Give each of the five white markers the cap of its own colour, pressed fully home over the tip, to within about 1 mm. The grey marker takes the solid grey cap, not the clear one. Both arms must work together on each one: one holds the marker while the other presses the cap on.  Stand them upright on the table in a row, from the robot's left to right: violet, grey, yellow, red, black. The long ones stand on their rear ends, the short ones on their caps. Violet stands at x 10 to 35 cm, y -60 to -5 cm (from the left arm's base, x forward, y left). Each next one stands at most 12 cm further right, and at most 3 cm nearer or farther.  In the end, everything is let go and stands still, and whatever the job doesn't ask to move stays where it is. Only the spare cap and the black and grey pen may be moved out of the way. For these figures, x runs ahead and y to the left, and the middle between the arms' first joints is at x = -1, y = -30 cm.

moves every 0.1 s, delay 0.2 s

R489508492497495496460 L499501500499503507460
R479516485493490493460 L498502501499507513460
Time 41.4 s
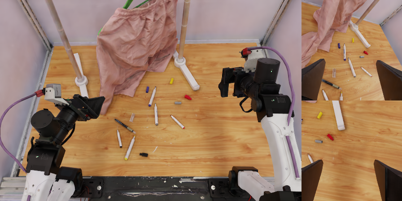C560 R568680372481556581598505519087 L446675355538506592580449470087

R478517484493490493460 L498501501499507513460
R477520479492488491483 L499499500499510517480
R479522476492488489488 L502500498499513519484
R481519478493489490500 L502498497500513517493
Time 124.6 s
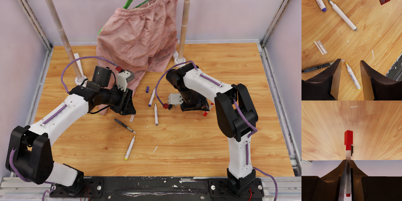C560 R553726370539592498504501600008 L475712361569568525565459436033

R509508498500495491493 L496511503493492506500
R509508497499495491493 L496510503494493506500
R509506496499496491493 L497509503495495505500
R508503496499496492493 L498507503497496504500
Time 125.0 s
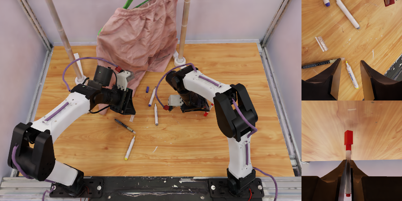C560 R553728370541591499502500600008 L474714362566571525569457442033

R508501496499496493493 L499506503498497503500
R508500496499496493493 L499506502498498503500
R508500496499496493493 L499505502498498503500
R507499496499497494493 L499505502498498503500
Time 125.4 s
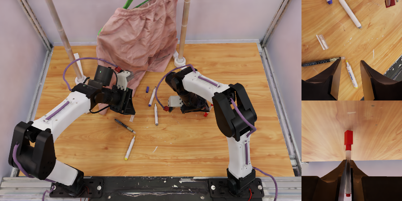C560 R553729370542591500502499600008 L473714362564572525571457444033

R505499498499498496493 L499503502
R503499499499499497493
R502499499
R501500498
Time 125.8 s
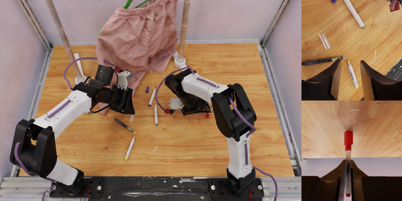C560 R555728370546589501499499600008 L473715363562574525573458446033

R501500498
R500499498
hold
hold
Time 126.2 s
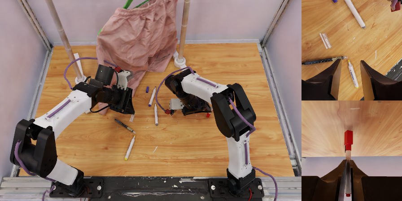C560 R555728369548588501498500600008 L472715363562575525573458447033

hold
hold
hold
hold
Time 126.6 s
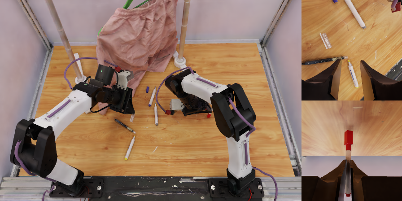C560 R555729369548588500498501600008 L472715363562575525573458447033

R498500501
R498500501501501501493
R498501501
R499502501
R499503501
R499505501
R499506501
R499507501
R499507501
R499506501
R499505501
R499505500
R500505500
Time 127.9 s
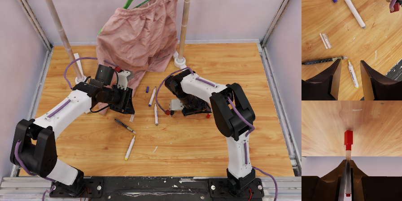C560 R555729369548588500498501600008 L472715363562575525573458447033

R499505500
R500504500
R500504498
R501503498
R501502498
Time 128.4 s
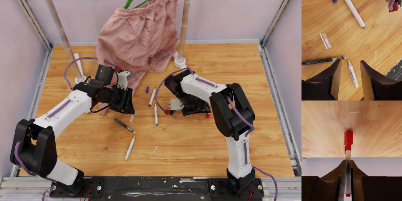C560 R555730370547588501498500600008 L472715363562575525573458447033

hold
hold
R500500499500501500533 L500500496499497502500
R500500499500501500533 L499500493497494505500
R501500499500501500529 L499499489495491507500
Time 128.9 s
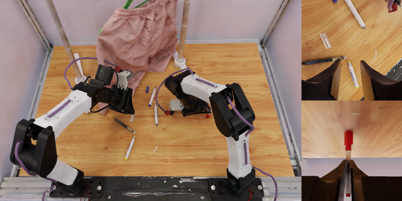C560 R555730369547588500499500600011 L472715363562575525573458447033

L497499488494488510500
R494486500 L494498489494486510500
R487473501 L492497489495485511500
R486471502 L491497492497488509500
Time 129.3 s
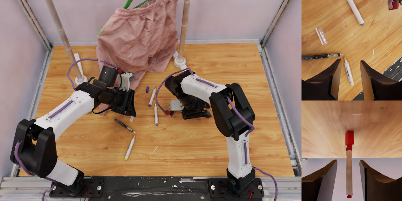C560 R555731369547588500500500600040 L474716359556579524578459454033

R478465505501500506500 L491496491497488509500
R475464504499500510500 L491495492497487509500
R480470503498501509500 L492495493498489508500
R473478510499500512493 L493495493498489508500
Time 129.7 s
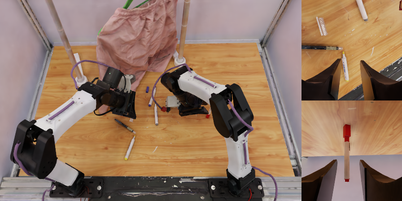C560 R549723371544590501500499600040 L473716356548585524585462464033

R468489513498500513493 L492495492498489509500
R465494516498500514494 L492495493498490508500
R461499521498499515500 L492496492497490509500
R461503522499498516500 L491497491497489509500
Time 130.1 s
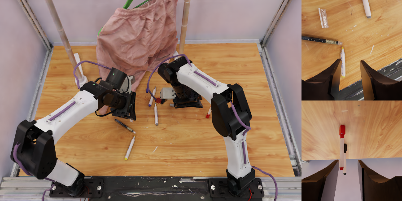C560 R541719375533594501502498600033 L473715354541588524590466472033

R463504522499497515500 L491498491497489509500
R465509521499497516500 L492500493498492508500
R468510521500497516500 L491501496499494506500
R471510520501497516500 L492501499500495505500
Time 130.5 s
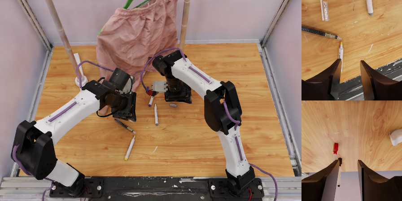C560 R532722381521598499503500600033 L473714352535591523593469479033

R474509520503497515500 L493501499500497504500
R479504518504497512500 L493501500501497504500
R484503516504497511500 L495500500501498503500
R488504514504498510500 L497500500
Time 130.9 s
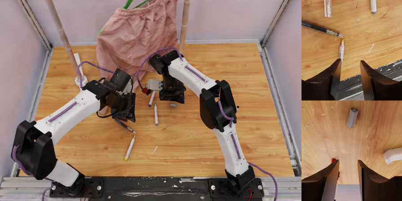C560 R525727383511599497501503600033 L472714351533592523594471482033

R491506513504498509500
R493507510503498508500
R494506508502498507500
R493504509503498507500
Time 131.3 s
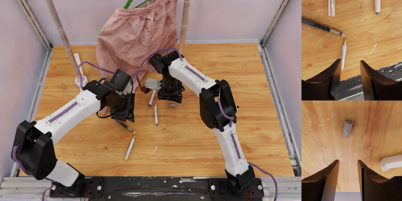C560 R524730385506600498501502600033 L472714351531592524595473483033

R493503509503498507500
R495502508503498506500
R495498508503498506500
R496495508503498505500
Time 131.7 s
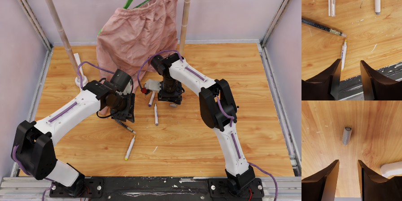C560 R523733385503600498501502600033 L472714351531592524595473483033

R496493507503498504500
R497493506503498504500
R497493506503498504500
R497493505503498503500
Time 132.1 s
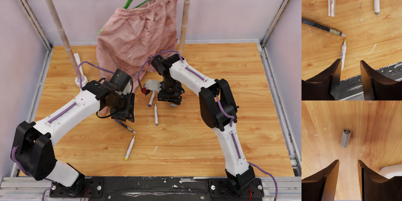C560 R523734386502600498500502600033 L472714351531592524595473483033

R498492504502499503500
R498492503
R498492502
R499492502
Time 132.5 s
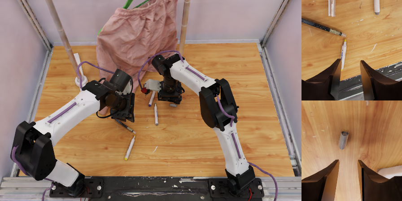C560 R522734387500600499499501600033 L472714351531592524595473483033

R499492502
R499494502
R499497501
hold
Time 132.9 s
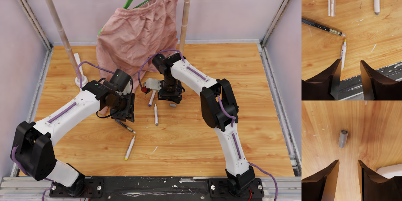C560 R522732387498600500498500600033 L472714351531592524595473483033

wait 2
R494502499500507500500
R488504496500514500500
R484508493499520500500
R481512491498524499500
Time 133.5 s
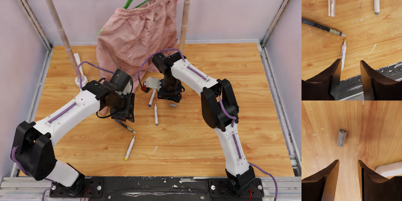C560 R521731388497600501502499600033 L472714351531592524595473483033

R484521491498518499500
R490529492497513498500
R497533493496507497500
R501536494496505496500
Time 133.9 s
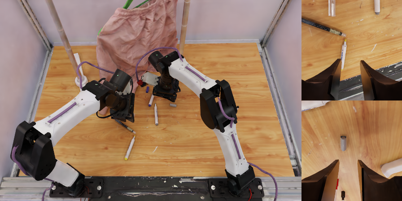C560 R516729387495600505519497598033 L471714351531592524595473483033

R501536493495503496500
R502536493496502496500
R502536494496501496500
R502534494496501496500
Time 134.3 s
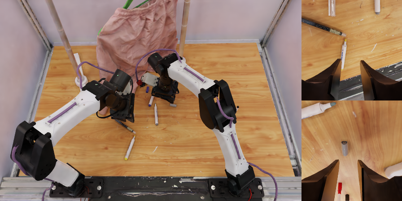C560 R516733387495600504522497597033 L471714351531592524595473483033

R501532494496501496500
R502531494496501496500
R502530493496501496500
R503529492496501496500
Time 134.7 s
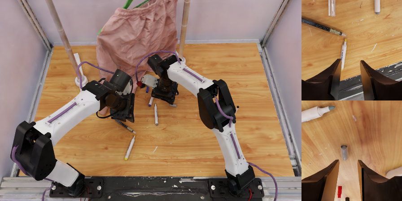C560 R516735387495600505522497597033 L471714351531592524595473483033

R503527492496501496500
R503526492496501496500
R503525493496501496500
R503524493496501496500
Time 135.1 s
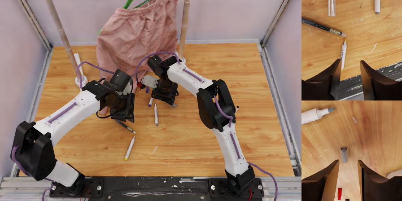C560 R516736387495600505522497597033 L471714351531592524595473483033

R503522493496501496500
R502515495497500497500
R500506498
hold
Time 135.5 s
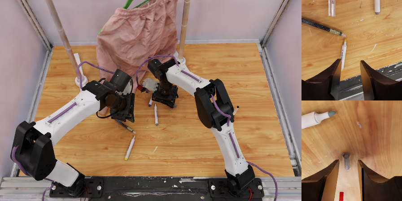C560 R517742385498600500523500597033 L471714351531592524595473483033

hold
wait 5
R500499500500500500468
R500499500500500500468
R500499500500500500479
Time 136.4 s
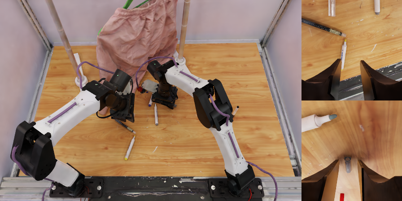C560 R517742385498600501523500597022 L471714351531592524595473483033

R500499500500500500490
R500499500500500500490
R500499500500500500490
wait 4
R503486501501502501490 L508503506500498502500
R505474502501504503490 L516507513499496504500
R518469505502509505490 L525510520499495505500
R531465510504512509490 L530509526500493505500
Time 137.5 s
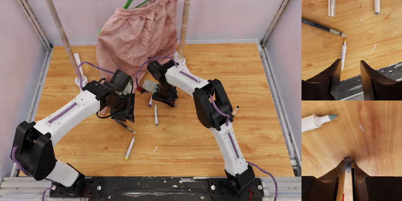C560 R517742385498600501523500597011 L472715351529593524595474483033

R536463513506514511490 L527505526501492504500
R542466515507515512490 L527503526502492504500
R538472518507514513490 L527503527502492504500
R533479517507512513490 L526505525501492505500
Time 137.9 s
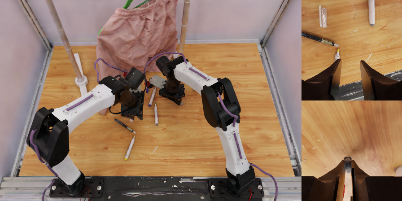C560 R528736387495600502535500594011 L481718358524594524597479487033

R530481521507513515490 L527510525501491507500
R527480525508514515490 L526512524500490508500
R520479525508512514490 L520511520500491507500
R510478524509512514490 L515514516500491507500
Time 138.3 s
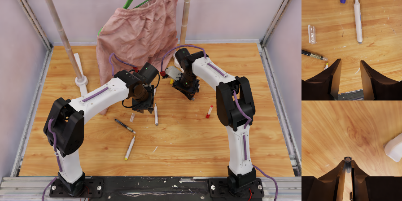C560 R540733392487599506548501588011 L491721366519594527598482492033

R500478523509510513490 L508515512501491508500
R493476523509510513490 L507514512501492508500
R493475523509509513490 L506514511501493507500
R494476521509507511490 L502509508501494506500
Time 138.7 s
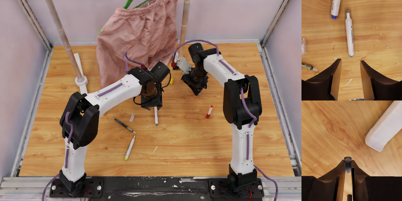C560 R544733396481598510557502582011 L497725371513595529599487498033

R496476521509507510490 L498508506501495505500
R496476520509507509490 L497508504500496504500
R495475521509508510490 L497510504500497504500
R495474522510508510490 L498512504500497503500
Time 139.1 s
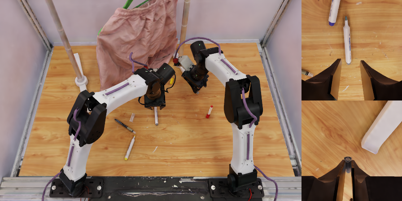C560 R543732398477596514562504578011 L498728372509595531600490501033

R496473522510508510490 L499513504500497503500
R497472522510508510490 L499513505501497503500
R497473520510506509490 L499512504501498503500
R496473518510504508490 L498511503500498503500
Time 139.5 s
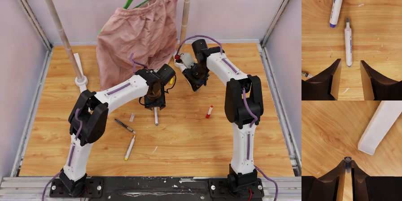C560 R543731401475595517567505574011 L498730373508595531600491502033

R496474516509503507490 L498509501500498502500
R496475515509502506490 L497508501499498502500
R497475514508501506490 L497508501499498503500
R497475514509501505490 L497507500499498503500
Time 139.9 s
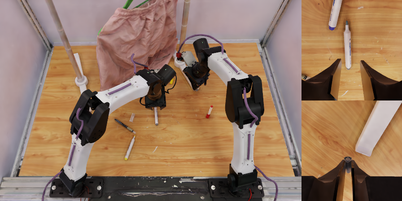C560 R543731402474595519569505572011 L498730373507595532600491502033

R497476513508500505490 L497506500
R498481509506500503490 L498503500
R498490505503500502490
L499498500
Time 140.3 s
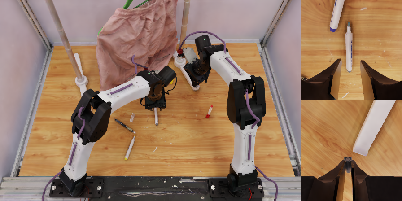C560 R542724405470592525570503572011 L498733373505595531600493504033

R501507498 L500498500
R501507497 L500498500
R501507497 L501498500
R501507497
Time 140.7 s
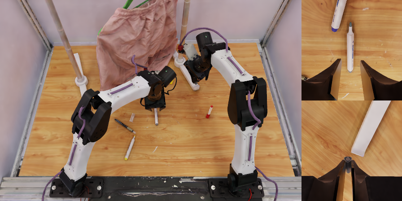C560 R542723406468591527570503572011 L498733373504595531600494504033

R501507497
R501507497
R501507497
R501507497
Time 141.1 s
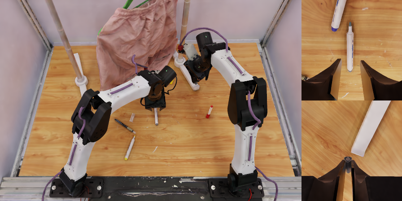C560 R542723406468591527570503572011 L498732373504595531600494504033

R501507497
R501507497 L500508503
R501506498 L499514504
R501506498 L499518505
R501506498 L499518505501499500500
R501504498 L497518505
R501502498 L497518504
L497517504
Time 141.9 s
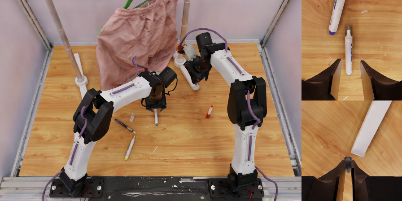C560 R542724406469591526570503572011 L498736374504595531600494504033

L496517504
L496515503
L496514503
L496514503
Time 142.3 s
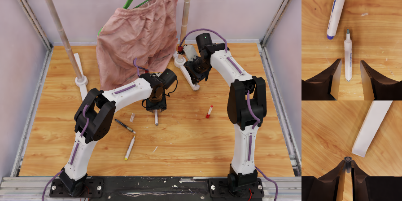C560 R542724405469591526570504572011 L499739374504595531600494504033

L496512502
L495511502
L495509501
L495508502
